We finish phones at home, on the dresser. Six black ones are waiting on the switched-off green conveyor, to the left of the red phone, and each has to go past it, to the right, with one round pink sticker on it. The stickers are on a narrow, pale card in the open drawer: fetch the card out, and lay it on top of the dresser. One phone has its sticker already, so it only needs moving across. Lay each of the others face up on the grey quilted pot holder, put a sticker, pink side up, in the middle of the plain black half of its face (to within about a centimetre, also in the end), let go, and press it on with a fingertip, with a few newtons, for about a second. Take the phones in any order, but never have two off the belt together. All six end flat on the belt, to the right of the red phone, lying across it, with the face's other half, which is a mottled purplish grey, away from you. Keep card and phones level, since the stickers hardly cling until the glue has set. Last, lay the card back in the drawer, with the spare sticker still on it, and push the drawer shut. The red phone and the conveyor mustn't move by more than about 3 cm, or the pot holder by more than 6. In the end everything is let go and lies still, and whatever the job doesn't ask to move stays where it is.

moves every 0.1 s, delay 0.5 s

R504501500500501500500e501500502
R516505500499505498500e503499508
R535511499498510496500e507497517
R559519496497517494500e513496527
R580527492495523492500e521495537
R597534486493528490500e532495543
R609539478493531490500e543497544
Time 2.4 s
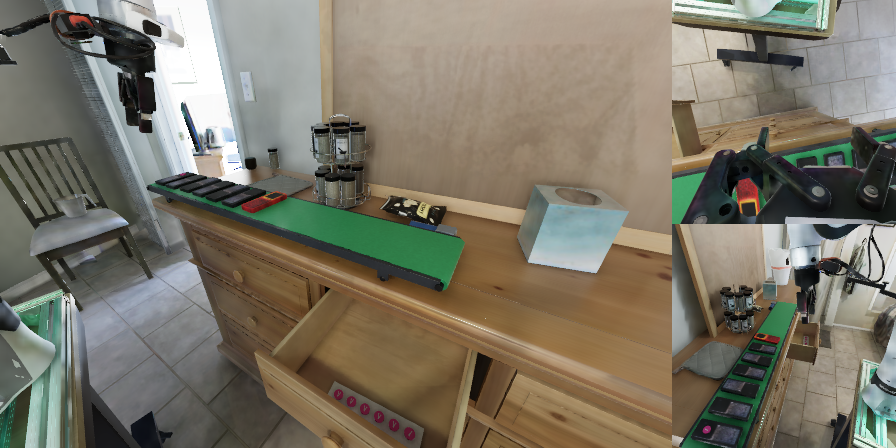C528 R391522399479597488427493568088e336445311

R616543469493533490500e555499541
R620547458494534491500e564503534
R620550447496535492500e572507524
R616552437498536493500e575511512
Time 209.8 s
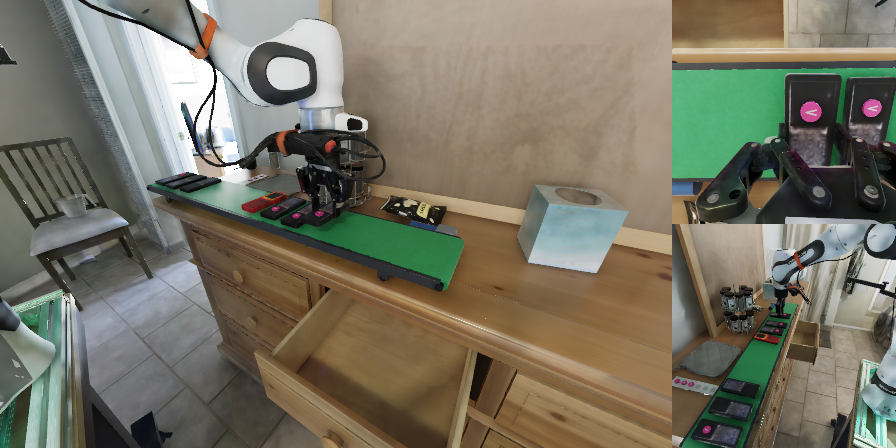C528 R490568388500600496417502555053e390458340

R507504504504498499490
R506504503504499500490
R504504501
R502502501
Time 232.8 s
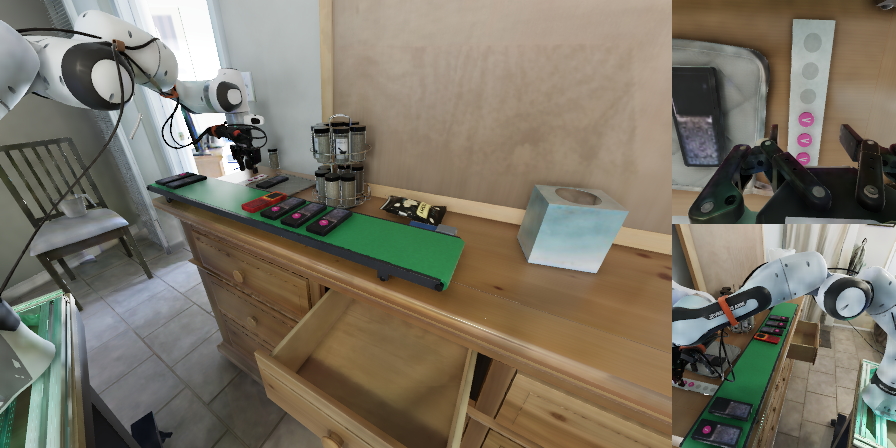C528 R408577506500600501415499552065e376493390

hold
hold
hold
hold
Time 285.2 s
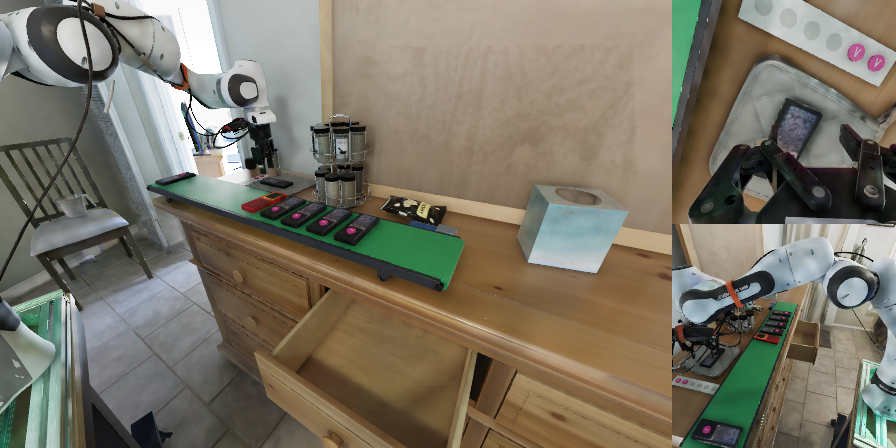C528 R429573494501600502509498600068e379485385

R492499517498474496500
R492499517499473495500
R492500518499473495500
R492500518499473495500
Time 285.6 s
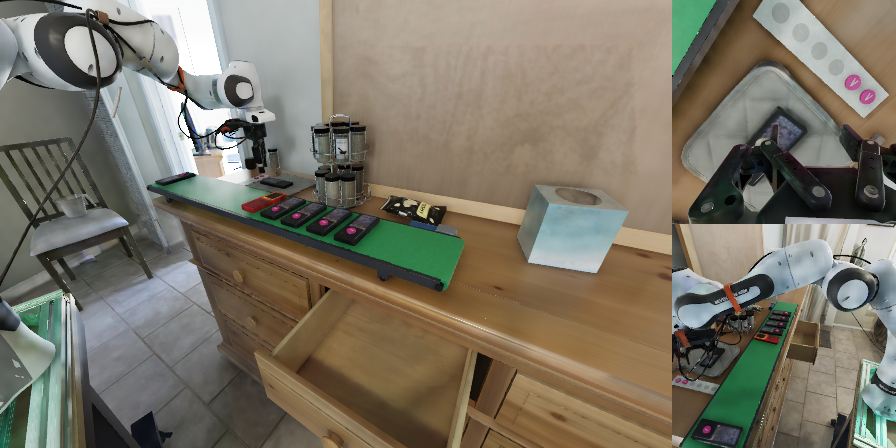C528 R425573498503600503484498599068e378486386

R493500520500474496500
R494500520501474496500
R494501521501474496500
R494502521501473495500
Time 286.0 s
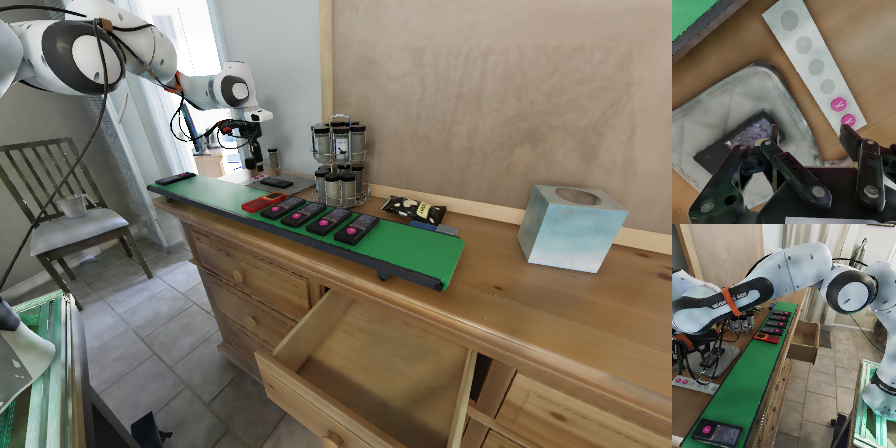C528 R419573503504600504455498589068e377488387

R497506519501478496500
R499510516501483496500
R503512513501487496500
R504511511501490496500
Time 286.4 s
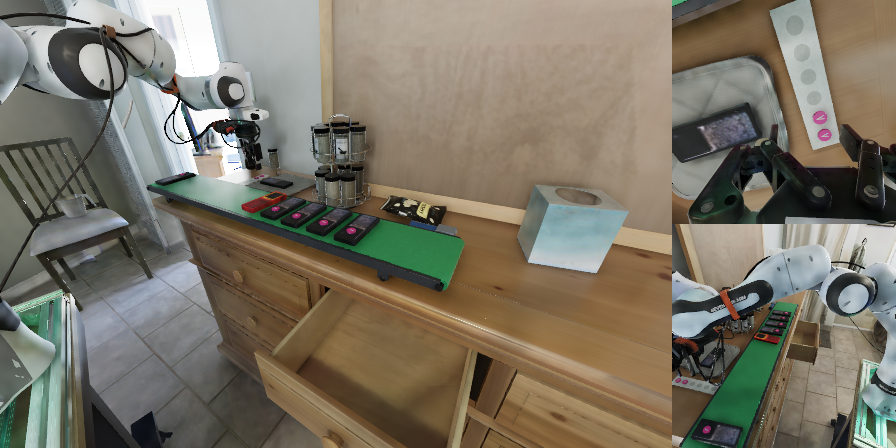C528 R415573506503600506435498576068e376490389

R506510508500494497466
R507509507500497497466
R508509506500499497469
R508509506500499497479
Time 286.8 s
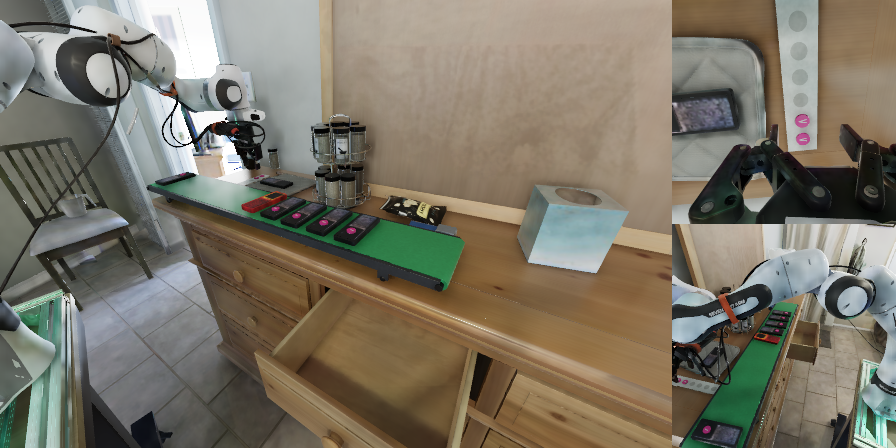C528 R411574510503600508420498560068e376492390

R508506505500499497488
R508503505500499497500
R508501505500500497500
R508500505500500497500
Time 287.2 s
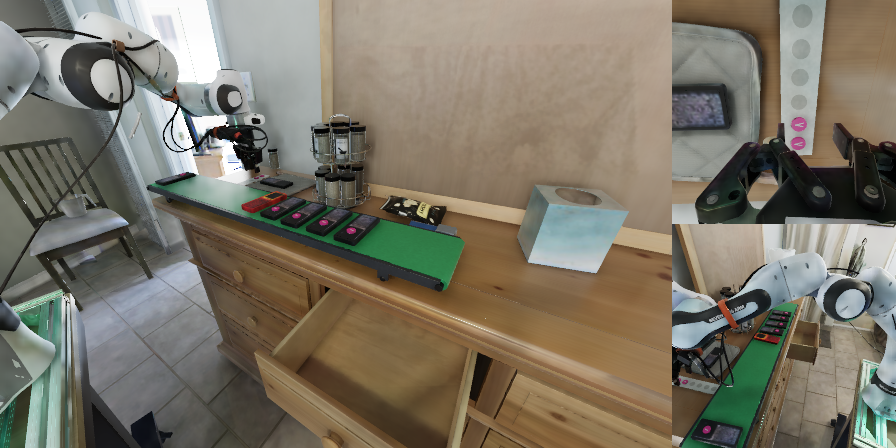C528 R410578511503600508416498555046e376494391

R508500505500500497500
R508500505500500497500
R506501504
R504501503
